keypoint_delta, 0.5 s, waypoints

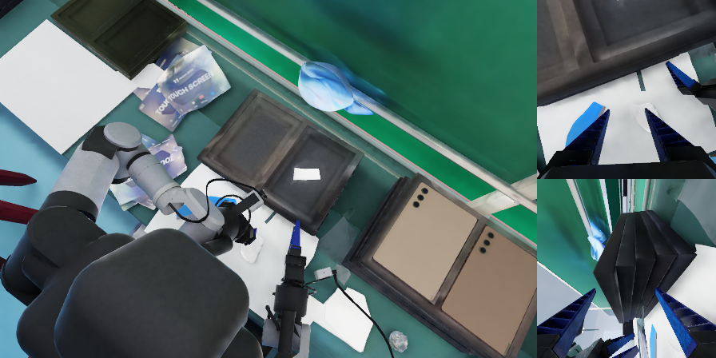R 78 966 154, 18 0 98, 0 100 0, 103. L -63 979 176, 36 89 27, 61 0 -79, 67. Camera 1068, 0 96 29, 100 0 0

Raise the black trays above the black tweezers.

R500500500500500500500500500 L547505492505499513484500507
